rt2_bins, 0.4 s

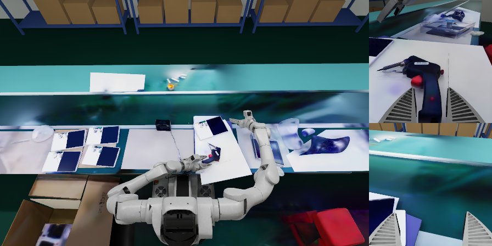R 744 -453 97, 75 15 -65, 20 -98 0, 119. L 409 -188 40, 35 -77 -53, -91 -41 0, 59. Camera -165 -20 1360, 57 0 -82, -2 -100 -1

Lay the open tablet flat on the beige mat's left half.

0 128 128 128 128 128 128 0 132 140 179 120 139 134 128
